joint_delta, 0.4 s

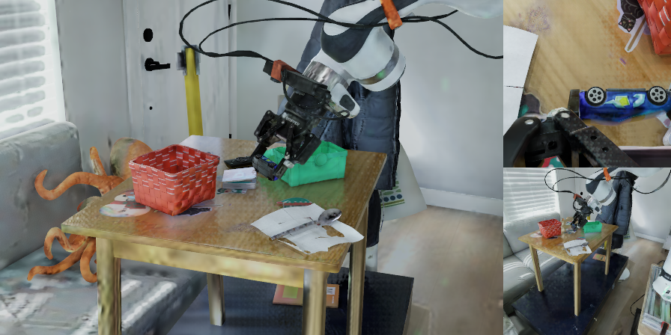R joints 0 -1 0 -128 52 146 83, 624 56 71, 46 44 -77, 80 -58 15, 68. Camera 300 1217 486, 27 -90 -33, -96 -29 0

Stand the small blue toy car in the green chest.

R475486484558272373494459
